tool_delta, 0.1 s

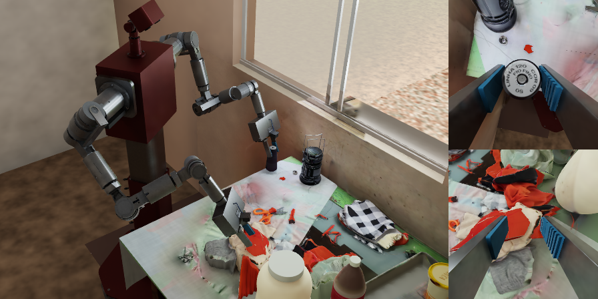R 82 1174 1201, 54 83 -11, -21 0 -98, 44. L 208 1219 1766, 31 91 -27, -65 -1 -76, 41. Camera 1324, 0 56 83, 100 0 0

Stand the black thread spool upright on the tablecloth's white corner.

R500500500500500500501 L497500506500500500498
